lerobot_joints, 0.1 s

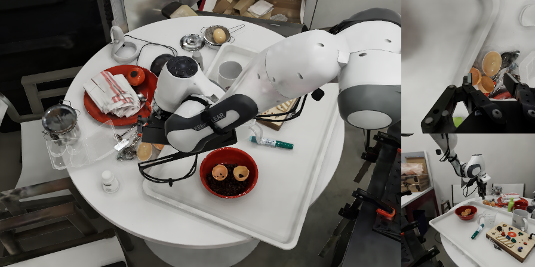R joints 22 63 -15 -80 24 156 59, 763 135 95, 26 5 -96, 85 46 26, 54. Camera 321 713 1148, 26 -51 -82, -89 -45 -1
{"j1.pos": 22.5, "j2.pos": 62.6, "j3.pos": -14.9, "j4.pos": -80.2, "j5.pos": 24.0, "j6.pos": 155.7, "j7.pos": 59.0, "grip.pos": 65}

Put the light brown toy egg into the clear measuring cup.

{"j1.pos": 22.9, "j2.pos": 67.7, "j3.pos": -16.1, "j4.pos": -72.0, "j5.pos": 24.9, "j6.pos": 152.2, "j7.pos": 66.2, "grip.pos": 65}
